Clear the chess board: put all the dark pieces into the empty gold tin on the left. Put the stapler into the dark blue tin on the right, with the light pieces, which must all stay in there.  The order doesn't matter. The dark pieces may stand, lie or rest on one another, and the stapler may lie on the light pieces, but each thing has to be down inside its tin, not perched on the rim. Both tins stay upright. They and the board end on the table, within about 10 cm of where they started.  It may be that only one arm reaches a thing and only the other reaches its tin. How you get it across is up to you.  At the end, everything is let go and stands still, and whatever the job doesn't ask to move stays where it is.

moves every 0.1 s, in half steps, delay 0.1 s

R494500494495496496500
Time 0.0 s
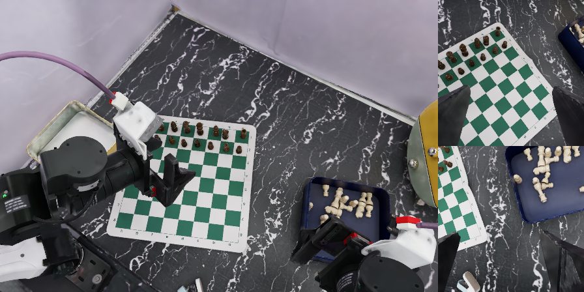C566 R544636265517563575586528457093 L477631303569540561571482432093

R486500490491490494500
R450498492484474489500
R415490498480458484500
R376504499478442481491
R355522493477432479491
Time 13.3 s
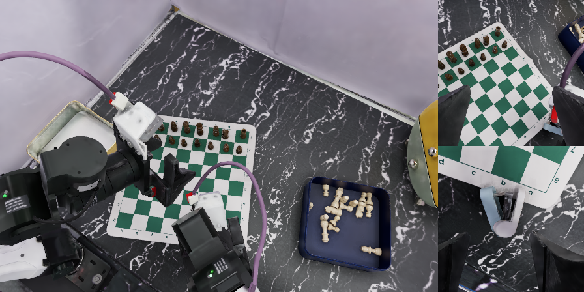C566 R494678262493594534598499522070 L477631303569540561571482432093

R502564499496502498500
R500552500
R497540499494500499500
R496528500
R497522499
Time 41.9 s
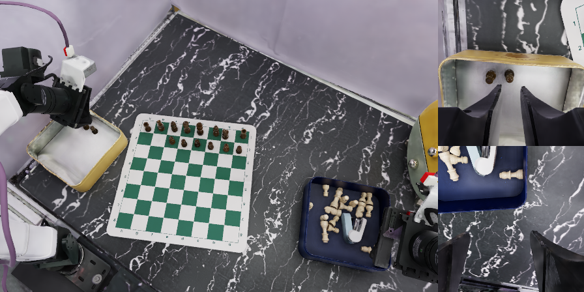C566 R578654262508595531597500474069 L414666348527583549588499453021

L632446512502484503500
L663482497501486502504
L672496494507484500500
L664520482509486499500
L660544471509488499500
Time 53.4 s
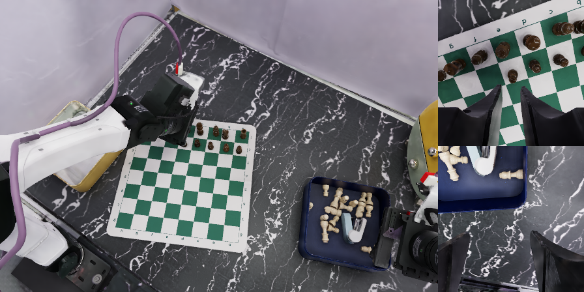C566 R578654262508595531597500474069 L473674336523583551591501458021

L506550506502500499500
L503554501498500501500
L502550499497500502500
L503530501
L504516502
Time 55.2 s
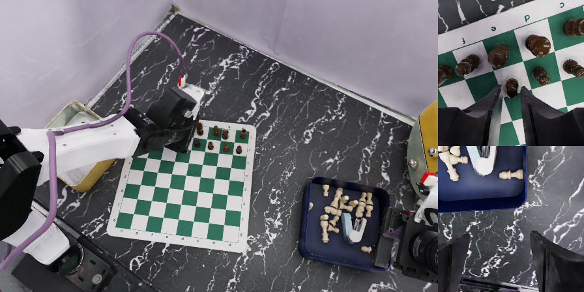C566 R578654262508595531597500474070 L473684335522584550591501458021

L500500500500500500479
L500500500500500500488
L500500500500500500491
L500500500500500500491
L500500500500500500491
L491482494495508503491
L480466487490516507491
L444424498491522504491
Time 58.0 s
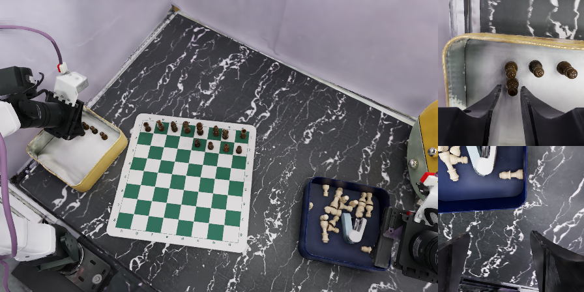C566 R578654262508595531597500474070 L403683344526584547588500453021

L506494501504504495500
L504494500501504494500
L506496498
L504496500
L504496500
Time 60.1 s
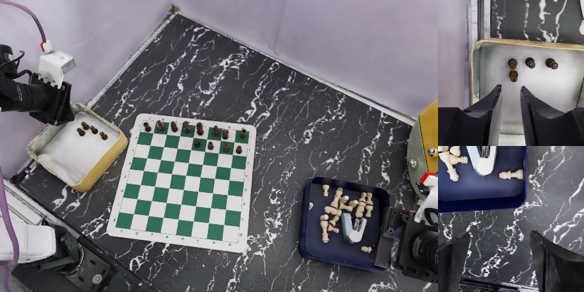C566 R578654262508595531597500474070 L405662348527582551589500454021

L623450539497480502500
L656488523494480502500
L666506517491476501500
L664512511496472500507
L667506511504470500507
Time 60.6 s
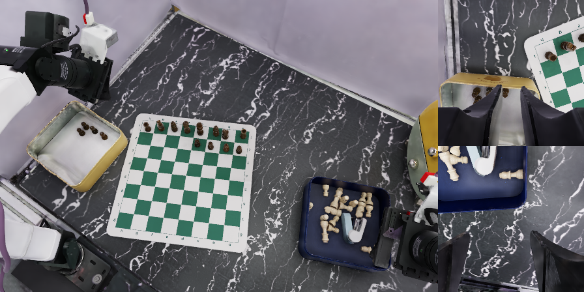C566 R578654262508595531597500474070 L437655352526584548588499453022

L665520498509470499507
L667532485512470497500
L658558465511476498500
L649576447507480500500
L610582446506484501500
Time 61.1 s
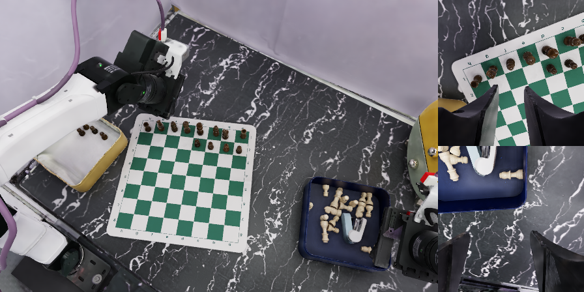C566 R578654262508595531597500474070 L469661344526583549589499455029

L576582451503486505500
L533560477505484504500
L509538499506484501500
L497522509507486500500
L495516510508488502500
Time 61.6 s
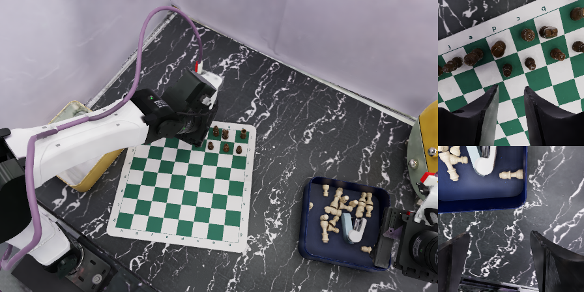C566 R578654262508595531597500474070 L483671334525585547589499455029

L492518510507490503500
L491518508506490506500
L490518507506492506500
L490518507506492506500
L490516507505494504500
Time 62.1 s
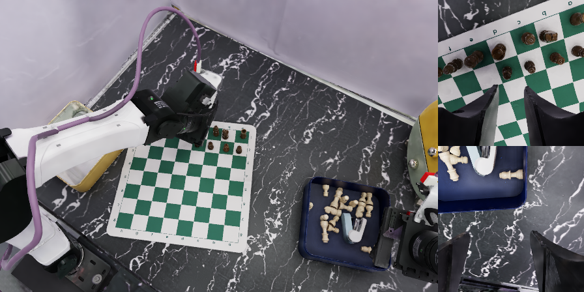C566 R578654262508595531597500474070 L483671335524584548590499457029

L493510504504494502500
L498504504
hold
hold
hold
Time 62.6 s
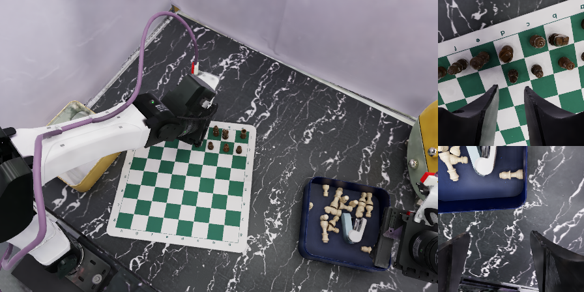C566 R578654262508595531597500474070 L482673336521583551592501460029

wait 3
L507508503501502497500
L513516509504502495500
L510536505502502496500
L508550502
L504552500498502501500
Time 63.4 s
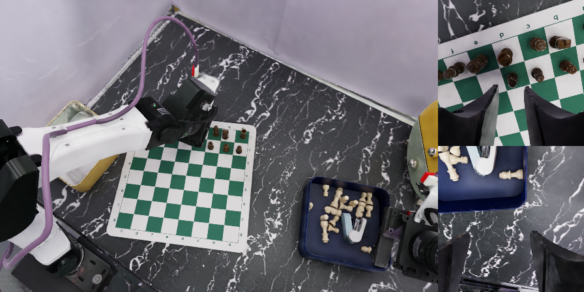C566 R578654262508595531597500474070 L482677336522583552592501460029

L504544500
L508526502
L506512501
L507502503
L508498505
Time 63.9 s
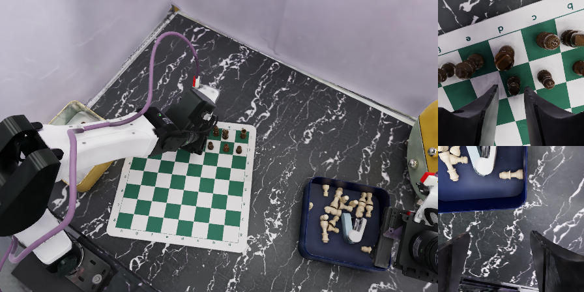C566 R578654262508595531597500474070 L481685335521584551592501460029

L507498503
L506498501
L504500500
hold
hold
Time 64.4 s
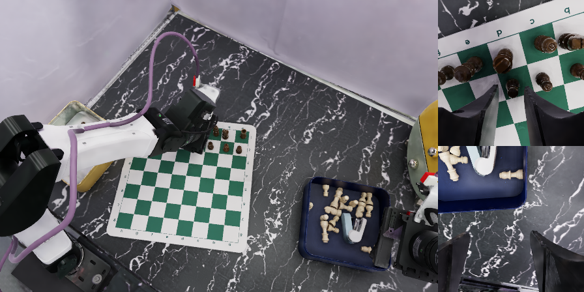C566 R578654262508595531597500474070 L482684335522583551592501460029

hold
hold
L502500499498502501471
L500500500498500501471
L500500500498500501482
L500498500498500501491
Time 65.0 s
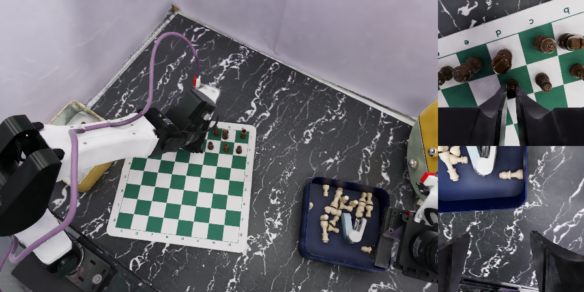C566 R578654262508595531597500474070 L482684335522583551592501460010

L500500500498500501491
L502500499498500501491
L496480493496504505491
L489462486491508508491
L468420492492516505491
L451380501494520499491
L405356519503522493491
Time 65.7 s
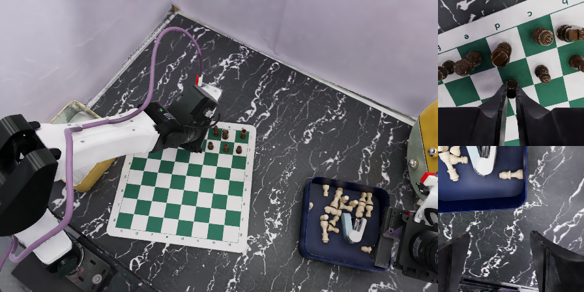C566 R578654262508595531597500474070 L480680333521587545589502454010

L363342539509518487491
L329384537511518491491
L317430523507520496491
L317474508507524500491
L320502497508526502491
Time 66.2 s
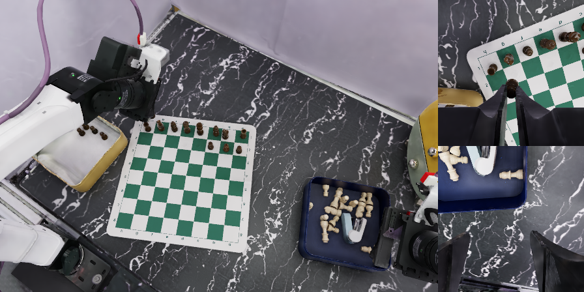C566 R578654262508595531597500474070 L448659344527582550588500453010

L318538491508522502491
L321562492510516501491
L356584488508512497491
L392590491508508497491
L449578495508512495491
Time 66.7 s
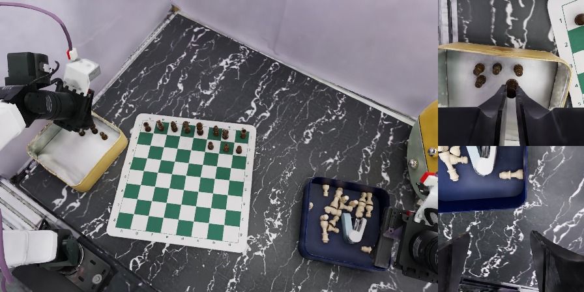C566 R578654262508595531597500474070 L412673340525584548590499456010

L483570496507512496491
L501542502508510497491
L500522507509506499491
L499506510509504499514
L500500507508502497511
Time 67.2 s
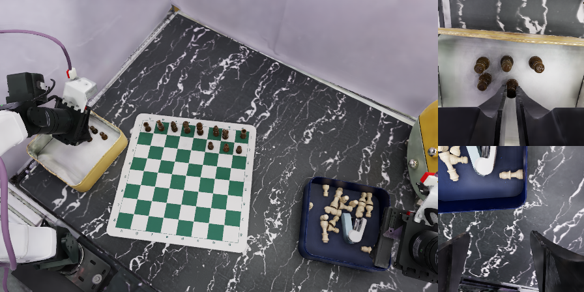C566 R578654262508595531597500474070 L410682339526585546588499452011

L501502502505502497510
hold
L501502497
L502504496
L501502497
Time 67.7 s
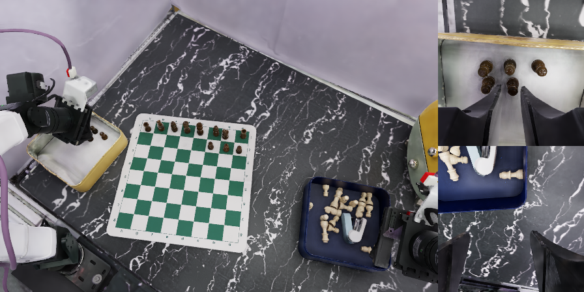C566 R578654262508595531597500474070 L410683340527584547587499451021

hold
L501496502
L501496502
hold
hold
